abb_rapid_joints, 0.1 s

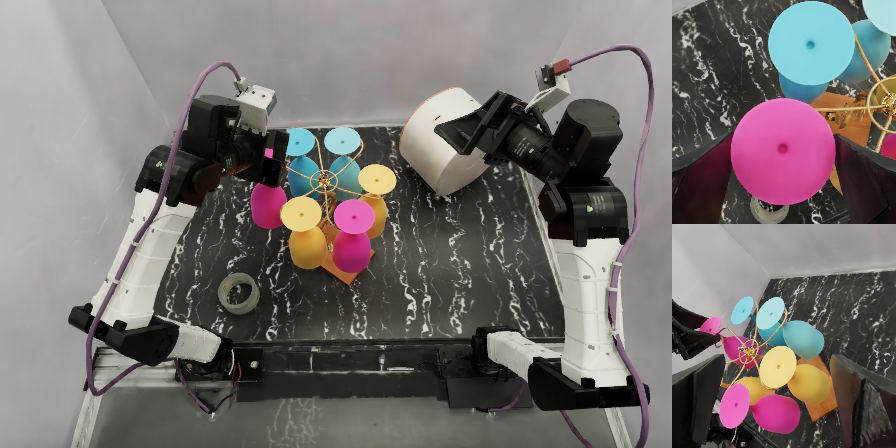R joints 2 63 93 -38 -31 33, 282 -188 473, 83 54 -13, 39 -72 -58, 87. L joints -26 80 106 -63 -3 1, 311 162 372, 74 -31 -59, -41 -91 -4, 76. Camera -185 8 959, 51 2 -86, -1 -100 -3
T_ROB_R: MoveAbsJ [2.1,63.3,93.2,-37.5,-30.8,32.5], vmax, fine, tool0;
T_ROB_R: g_MoveTo 87.2;
T_ROB_L: MoveAbsJ [-26.1,80.2,106.2,-62.6,-2.5,1.1], vmax, fine, tool0;
T_ROB_L: g_MoveTo 75.5;

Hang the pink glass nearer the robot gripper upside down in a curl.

T_ROB_R: g_MoveTo 88.2;
T_ROB_L: MoveAbsJ [-27.0,76.5,102.8,-60.2,-2.4,-0.1], vmax, fine, tool0;
T_ROB_L: g_MoveTo 55.5;
